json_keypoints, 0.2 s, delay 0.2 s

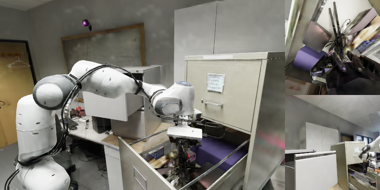R 475 -372 324, 16 4 -99, -27 96 0, 53. Camera -150 -576 768, 80 55 -25, 56 -83 -4
{"arm": {"points": [455.9, -376.9, 442.0, 484.5, -406.7, 323.6, 465.0, -336.4, 323.7]}}

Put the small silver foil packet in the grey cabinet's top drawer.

{"arm": {"points": [414.6, -369.6, 453.2, 419.2, -396.1, 333.1, 424.6, -341.8, 333.7]}}
